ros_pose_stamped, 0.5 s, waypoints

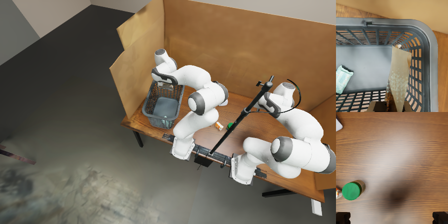R 331 -249 343, 0 -3 -100, 2 -100 3, 78. L 307 561 408, 15 -1 -99, 98 12 15, 6. Camera -515 193 1300, 50 20 -84, 37 -93 0
right_pose: {position: {x: 0.3311, y: -0.2495, z: 0.3428}, orientation: {x: 1.000, y: 0.010, z: -0.001, w: 0.013}}
right_gripper: {position: 0.0778}
left_pose: {position: {x: 0.3074, y: 0.5608, z: 0.4077}, orientation: {x: 0.660, y: 0.748, z: 0.046, w: 0.059}}
left_gripper: {position: 0.0056}

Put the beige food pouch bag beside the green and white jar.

left_pose: {position: {x: 0.3053, y: 0.5614, z: 0.4085}, orientation: {x: 0.656, y: 0.752, z: 0.040, w: 0.054}}
left_gripper: {position: 0.0048}
